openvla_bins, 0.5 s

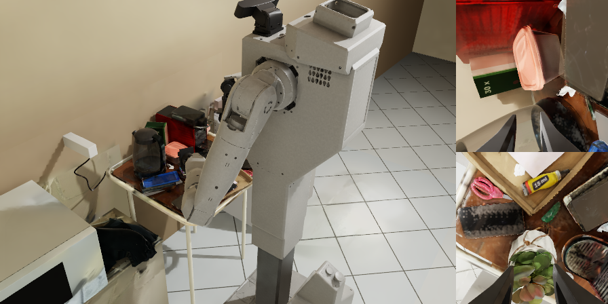R -1 -110 2176, -2 91 40, -99 -7 11, 36. L -215 18 2147, -38 -15 91, 11 97 21, 22. Base. Head -12 65. Camera 1337, 0 -83 -56

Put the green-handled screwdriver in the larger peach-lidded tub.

done
